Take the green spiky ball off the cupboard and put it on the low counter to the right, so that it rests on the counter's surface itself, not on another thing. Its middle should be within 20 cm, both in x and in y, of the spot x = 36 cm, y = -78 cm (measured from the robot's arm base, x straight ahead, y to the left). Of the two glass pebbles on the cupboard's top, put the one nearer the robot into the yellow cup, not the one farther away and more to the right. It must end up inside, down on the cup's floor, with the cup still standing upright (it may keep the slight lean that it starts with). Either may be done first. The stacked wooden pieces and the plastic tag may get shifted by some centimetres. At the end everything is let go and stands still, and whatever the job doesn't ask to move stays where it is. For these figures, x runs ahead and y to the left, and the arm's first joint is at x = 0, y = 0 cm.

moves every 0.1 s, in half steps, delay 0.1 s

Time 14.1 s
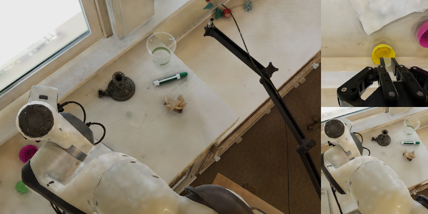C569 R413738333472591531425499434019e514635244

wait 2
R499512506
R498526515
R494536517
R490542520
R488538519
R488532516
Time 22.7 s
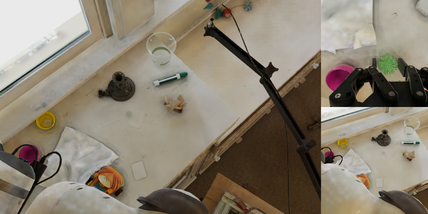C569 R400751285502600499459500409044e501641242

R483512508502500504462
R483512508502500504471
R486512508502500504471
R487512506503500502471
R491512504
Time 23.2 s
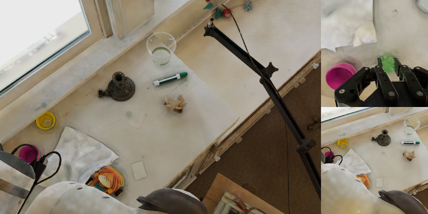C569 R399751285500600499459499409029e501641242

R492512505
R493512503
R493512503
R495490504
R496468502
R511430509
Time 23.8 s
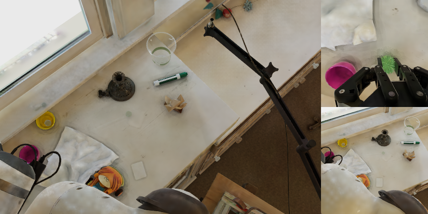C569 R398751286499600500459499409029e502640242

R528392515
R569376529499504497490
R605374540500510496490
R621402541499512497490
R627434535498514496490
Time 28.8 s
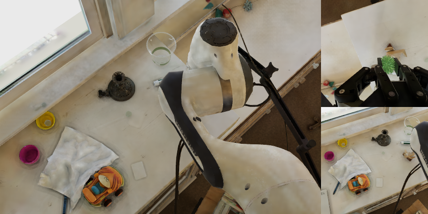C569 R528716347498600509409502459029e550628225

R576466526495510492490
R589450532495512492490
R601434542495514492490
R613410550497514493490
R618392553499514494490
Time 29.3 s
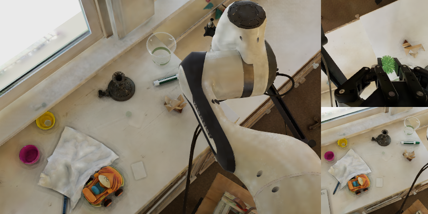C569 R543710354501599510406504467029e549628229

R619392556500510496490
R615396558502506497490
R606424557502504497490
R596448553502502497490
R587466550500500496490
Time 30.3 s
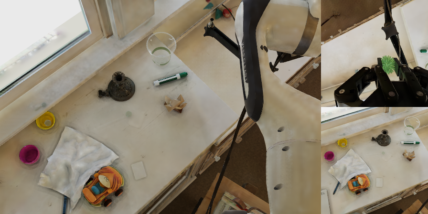C569 R578692372505598518404510474029e545630244

R559516549506498499490
R551522551506498499490
R546526550507498500490
R543524544
R533516535
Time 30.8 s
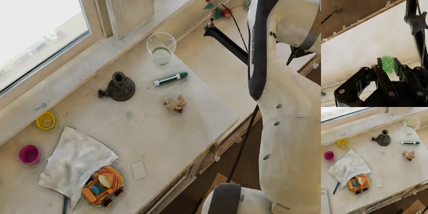C569 R588697380505597522404511474029e544633252

R527510529503496499490
R519506526
R517506522
R514504518503498502490
R514504518
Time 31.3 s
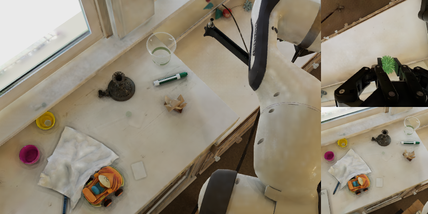C569 R592701384505597523404512473029e543635257

R513504517
R513504517
R511502516
R506498513
R503494511
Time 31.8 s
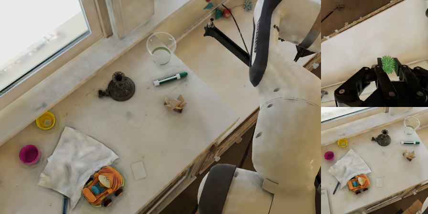C569 R594704386505597524404512474029e543636260

R501490510
R499490509
R500490507
R500492504
R498496503
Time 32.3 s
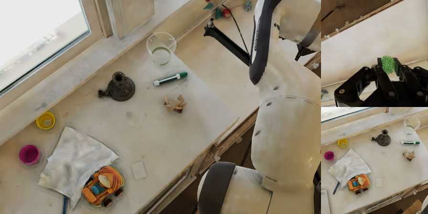C569 R595703387505597525404512473029e543637260

R496498500
R495500497
R496500495
R498500496
hold
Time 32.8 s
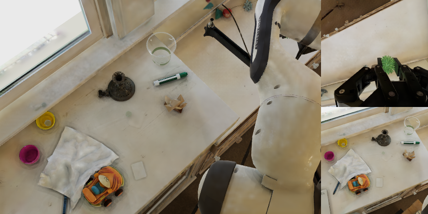C569 R595703387505597525404511473029e543637261

hold
hold
hold
R513522513504498500490
R528546527506498501490
R533550530507498500490
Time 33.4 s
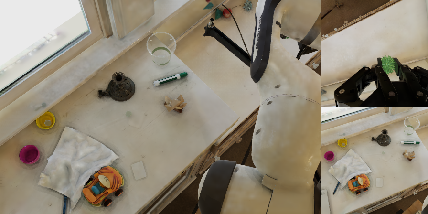C569 R595704387503597524405510472029e543638262

R542564538510500499490
R543570544511498497490
R544576547513498499490
R538560538510498499490
R539562536510498499490
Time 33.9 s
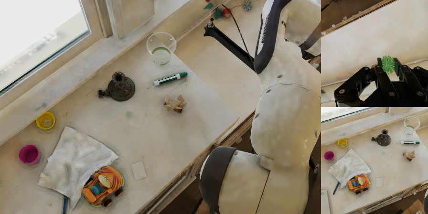C569 R601716393501596528405509471029e545642269

R540562537510498499490
R543568541513498499490
R537556535511498497490
R538562533511498497490
R538564533512496500490
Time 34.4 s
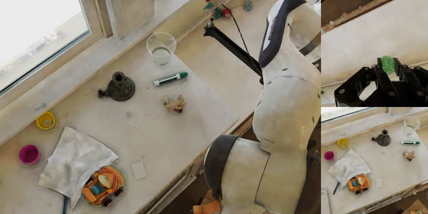C569 R607729397498595532405508470029e548647276

R541572535513496501490
R539558529512496500490
R538562526512496500490
R533566526513496501490
R533576526515494502490
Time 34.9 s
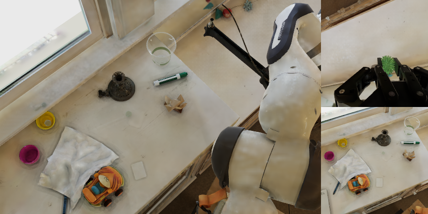C569 R613743401493593537406506468029e553654281

R529562521513496501490
R528566515513496501490
R526570511515494502490
R524578508517494503490
R521564504513496501490
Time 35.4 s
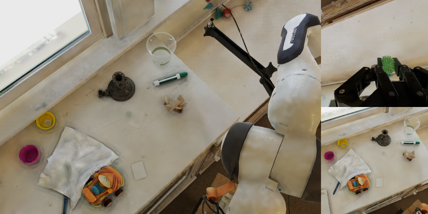C569 R617757403486589543407503464029e559660285

R515570498513496501490
R504572493515494502490
R497580489516494505490
R500568486511496502490
R489568472511496502490
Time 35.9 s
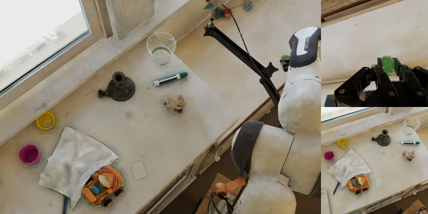C569 R618771402478584550408500460029e565665287

R476566466512494500490
R463570458513494501490
R468558461509496501490
R459554453507496500490
R449550449507494500490
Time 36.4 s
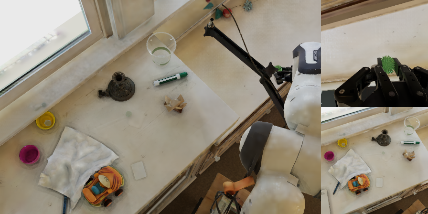C569 R614783398471578556410498456029e570668287

R439554443507494500490
R452540449504496498490
R447536445502496497490
R439532443502496497490
R436528443502496497490
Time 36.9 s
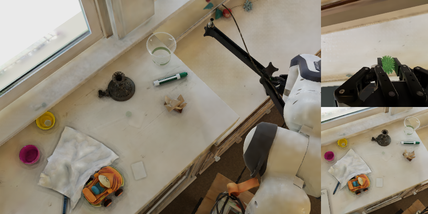C569 R605792394466573560412497453029e572668286

R428528438502496497490
R421526434502496497490
R443516441499496494490
R445514442497496493490
R446512443497498493490
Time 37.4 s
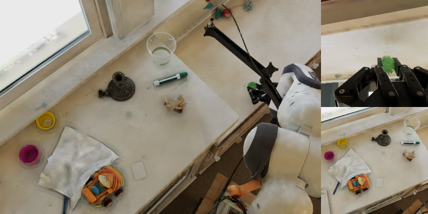C569 R592798389462569562414498450029e571667286

R445512444499498494490
R446512443497498493490
R457510447497498493490
R467506451495498492490
R481502455494498494531
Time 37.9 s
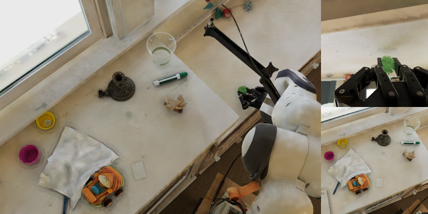C569 R583801386460566564414498448029e570666286

R491500459493500493531
R496498462493500493531
R497498463493500493523
R497498463493500493513
R497498463493500493500
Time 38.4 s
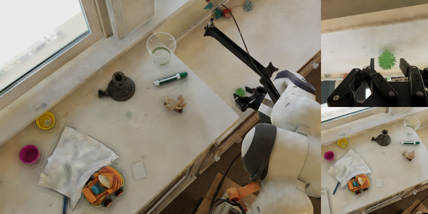C569 R582801385460566563415498448058e570665285

R495498466494500494500
R493500474496500495500
R493502484
R497502493
hold
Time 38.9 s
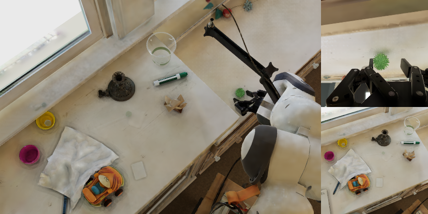C569 R581801380462569562415500448060e569662284

R501504506
R501504506
R510500504500500500529
R518498502498500499529
R533492504498502499526
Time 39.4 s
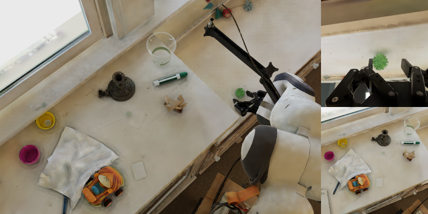C569 R581801380462569562414500448067e569662283

R550486508497502498516
R566478515494502499507
R577474525491504499500
R582470535491504499500
R577472539490506501500
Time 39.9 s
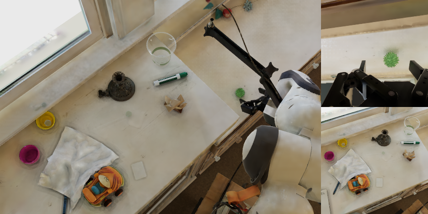C569 R591797381466571562414502450089e569662283

R559482534492504502500
R548488533492504502500
R539496529490502501500
R537500528490502501500
R533504526490500501500
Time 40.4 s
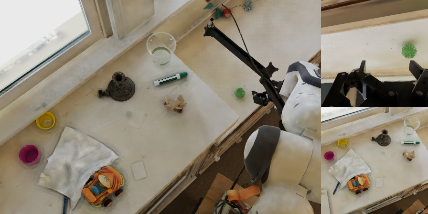C569 R601791386469572562412502453089e570662283

R523512519492500502500
R519514519491500504500
R517514515491500504500
R517512518491500504500
R517510518492500502500
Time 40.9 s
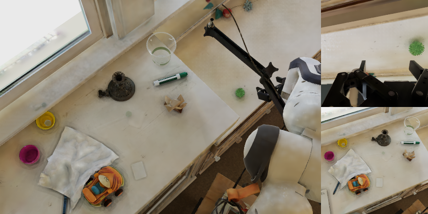C569 R605789389470574561411502454089e570663283

R517510518492500502500
R517510515492500502500
R511514512492498502500
R509516508492498502500
R506518506491498504500
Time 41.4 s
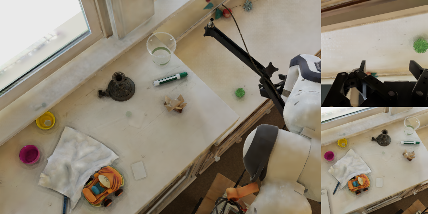C569 R607788391471574561411503455089e570663284

R506520506492498505500
R506520506492498505500
R504518505493498503500
R504516505495498504500
R500510504
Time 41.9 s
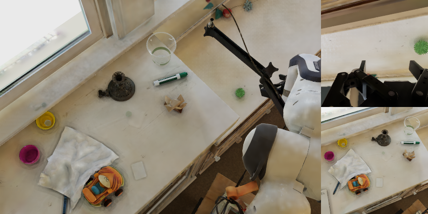C569 R607789391471575559411501454089e570664284

R500504504
hold
hold
hold
R499498497
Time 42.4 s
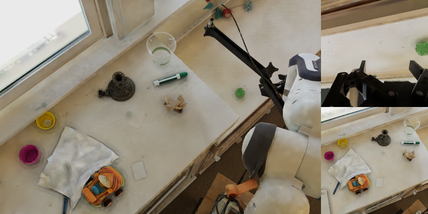C569 R607790392469576558411500454089e570666286

R498498496
R498498496
R498498496
R498498496
R498498496
R498498496
R498498496
R498498496
R498498496
R499498497
hold
hold
R499496497
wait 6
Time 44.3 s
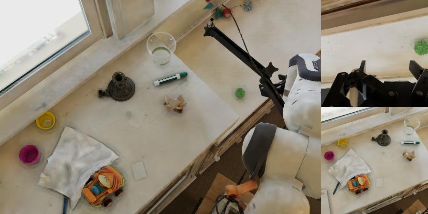C569 R607790392469576558411499454089e570666285

hold
hold
hold
hold
hold
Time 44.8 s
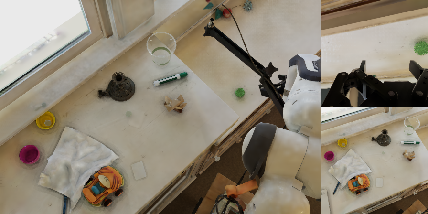C569 R607790391469576558411499454089e570666285

done
